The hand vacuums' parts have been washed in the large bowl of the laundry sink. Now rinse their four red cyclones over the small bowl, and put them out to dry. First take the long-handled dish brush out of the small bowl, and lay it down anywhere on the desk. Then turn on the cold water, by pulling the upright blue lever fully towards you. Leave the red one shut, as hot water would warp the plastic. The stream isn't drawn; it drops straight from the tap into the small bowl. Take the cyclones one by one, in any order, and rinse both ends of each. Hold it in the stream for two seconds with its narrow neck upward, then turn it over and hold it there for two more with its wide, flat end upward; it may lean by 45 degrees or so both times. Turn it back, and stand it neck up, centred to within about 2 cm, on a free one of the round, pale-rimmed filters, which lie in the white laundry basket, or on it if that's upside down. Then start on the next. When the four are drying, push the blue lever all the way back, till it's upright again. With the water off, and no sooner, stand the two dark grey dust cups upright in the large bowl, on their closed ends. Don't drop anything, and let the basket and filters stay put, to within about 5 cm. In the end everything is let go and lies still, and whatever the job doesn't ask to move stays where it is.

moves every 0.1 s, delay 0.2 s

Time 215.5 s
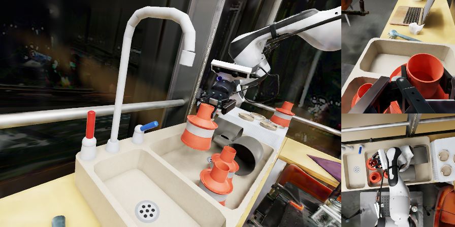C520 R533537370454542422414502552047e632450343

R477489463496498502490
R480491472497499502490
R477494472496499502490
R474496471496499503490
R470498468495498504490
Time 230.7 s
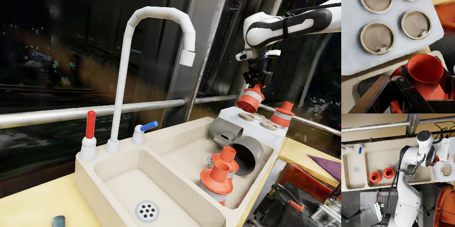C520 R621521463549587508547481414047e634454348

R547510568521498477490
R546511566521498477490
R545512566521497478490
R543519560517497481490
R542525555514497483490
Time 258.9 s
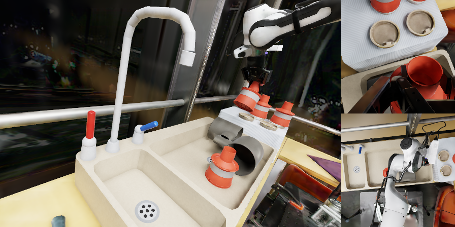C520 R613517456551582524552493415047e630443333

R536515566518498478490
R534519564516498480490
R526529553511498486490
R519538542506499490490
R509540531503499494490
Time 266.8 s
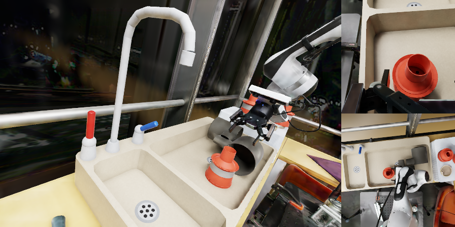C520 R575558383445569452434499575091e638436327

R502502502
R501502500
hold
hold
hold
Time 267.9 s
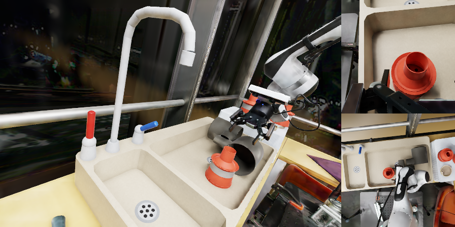C520 R576559384445569453435500576091e638436327

R488522491500500500486
R487523491500500500490
R484527490
R484525492
R485524494
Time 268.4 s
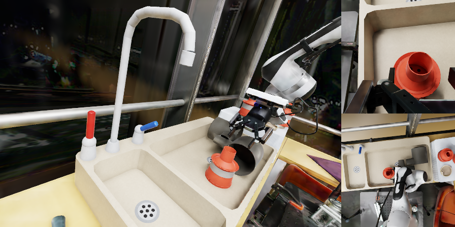C520 R574563381447570453435501576077e637436328

R489518496
R490516498
R491514498501500503500
R491513498501500503500
R491512498501500503500
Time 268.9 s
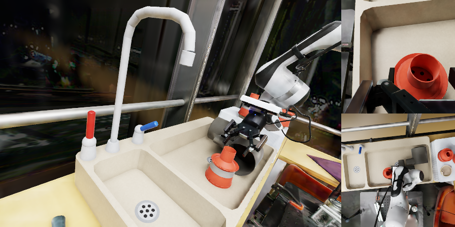C520 R571569379447570453435502576078e635438330

R491512498501500503500
R492511499501500503500
R492510499501500503500
R492510499501500503500
R493508500501500503500
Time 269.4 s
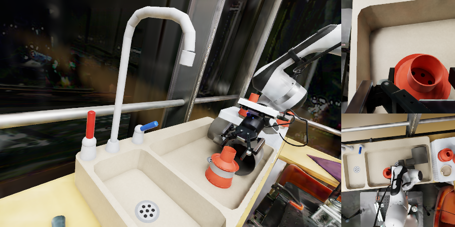C520 R569572378447570453435503576078e633439331

R494507500501499503500
R495505501501499503500
R495504501501500503500
R495504502501500503460
R495504502501500503460
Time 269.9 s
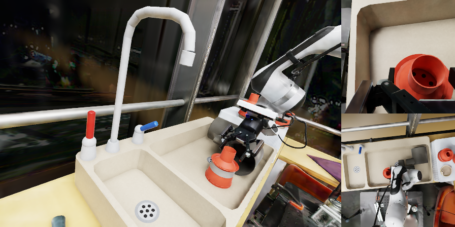C520 R569573377447570452435503576078e633440331

R496504501501500502460
R497503501501500501460
R498502502501500501460
R500501502500500500460
R500501501500500500460
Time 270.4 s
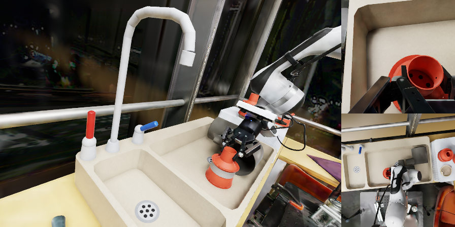C520 R568574377445569453435500576046e632441332

R501501501500500500460
hold
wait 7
R501481501
R500462501
R498443498
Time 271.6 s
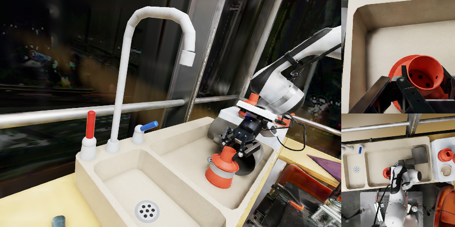C520 R568574378445569454435500576046e633440331

R495425493
R484419482497499501490
R475420472496499502490
R463434460495498503490
R456448451494498504490
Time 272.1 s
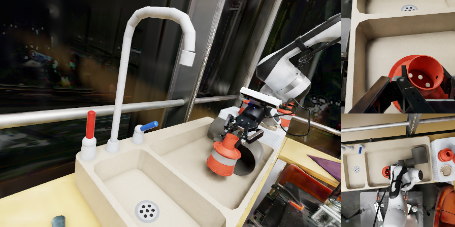C520 R565559379444568453435498576046e635436326

R449462445493498504490
R447470443492498505490
R447475445491498505490
R448478448491499505490
R450483452491499505490
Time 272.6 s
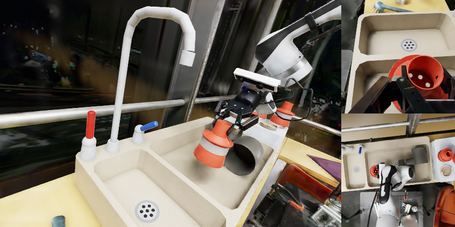C520 R544545363441560446431497572046e635433318

R450488454492499505490
R450494458492499504490
R449497461493498504490
R448499463493498504490
R447500464493498505490
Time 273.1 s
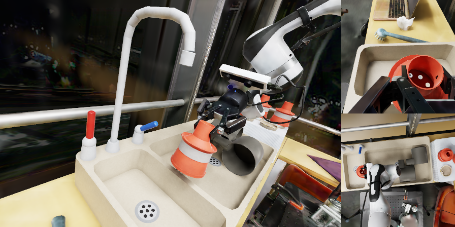C520 R528544347439552439429499570046e630434317

R447501465493498505490
R447501465494497506490
R461498476496498504490
R474494487497499503490
R486490496
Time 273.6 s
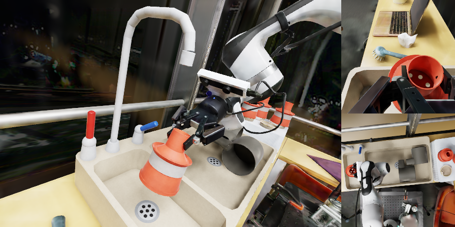C520 R510547333439543433426501568046e621439320

R492487501
R495485500
R496485499
R497487498
R499489497
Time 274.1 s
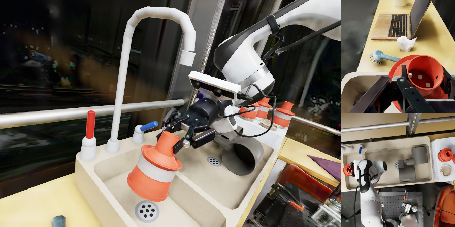C520 R506548332439542433426500567046e618442322

R501492497
R502494497
R503496498
R504498498
R504500497
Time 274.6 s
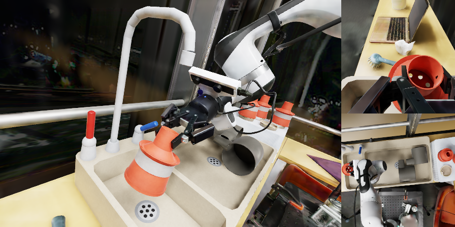C520 R504546332438541433426499567046e619441322

R504501498
R503501498
R502501499
hold
hold
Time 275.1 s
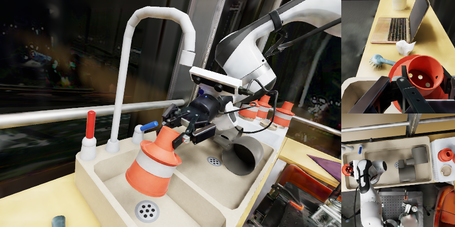C520 R505545331438541432426500567046e619441321

hold
hold
hold
hold
hold
hold
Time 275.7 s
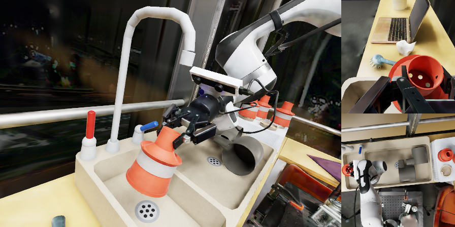C520 R505545331438541432426500567046e619441321

hold
hold
hold
hold
hold
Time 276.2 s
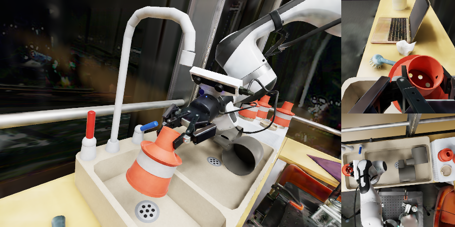C520 R505545331438541432426500567046e619441321

hold
hold
hold
hold
hold
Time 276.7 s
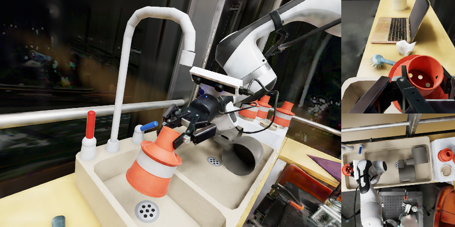C520 R505545331438541432426500567046e619441321

hold
hold
hold
hold
hold
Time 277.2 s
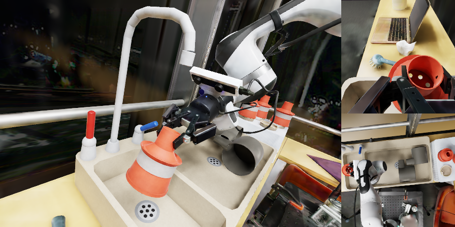C520 R505545331438541432426500567046e619441321

hold
R502499500511495516490
R504498499520491531490
R504497499519491531490
R506496498522490538490
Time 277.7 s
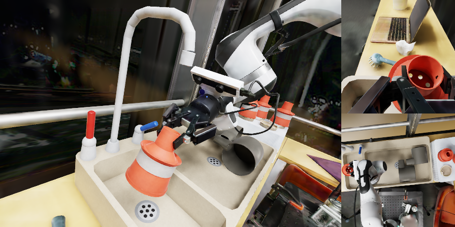C520 R505545331438540433425493565046e619441321

R506495496527488545490
R505494496531486553490
R505495496534485556490
R504496498536486558490
R502498500537488559490
